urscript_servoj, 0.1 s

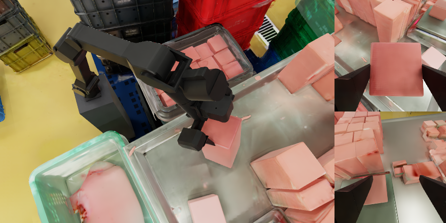R joints -1 73 85 -52 -1 1, 357 -443 270, 76 0 -64, -1 -100 -2, 86. L joints -48 105 109 -51 1 -1, 332 75 227, 46 -52 -72, -73 -68 2, 81. Camera 162 -15 759, 11 31 -94, 93 -36 -1
servoj([-0.0117, 1.2826, 1.4841, -0.8994, -0.0119, 0.0139]) # right
rq_move(0) # right
servoj([-0.8310, 1.8252, 1.9084, -0.8817, 0.0094, -0.0225]) # left
rq_move(15) # left

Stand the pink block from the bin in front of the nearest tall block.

servoj([-0.9166, 1.8962, 1.9344, -0.7515, 0.0064, -0.0102]) # left
rq_move(135) # left
